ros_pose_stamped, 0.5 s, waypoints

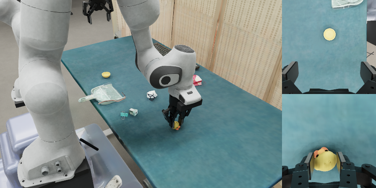R 449 -286 31, 0 0 -100, -100 1 0, 32. L 329 256 312, 1 -2 -100, -100 -2 -1, 85. Camera -1 -862 677, 37 73 -57, 89 -45 0
right_pose: {position: {x: 0.4492, y: -0.2857, z: 0.0309}, orientation: {x: -0.704, y: 0.711, z: -0.001, w: 0.002}}
right_gripper: {position: 0.0322}
left_pose: {position: {x: 0.3291, y: 0.2556, z: 0.3123}, orientation: {x: 0.713, y: -0.701, z: 0.011, w: 0.006}}
left_gripper: {position: 0.0849}

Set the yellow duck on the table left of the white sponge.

right_pose: {position: {x: 0.4462, y: -0.2854, z: 0.0309}, orientation: {x: -0.703, y: 0.711, z: 0.000, w: 0.001}}
right_gripper: {position: 0.0002}
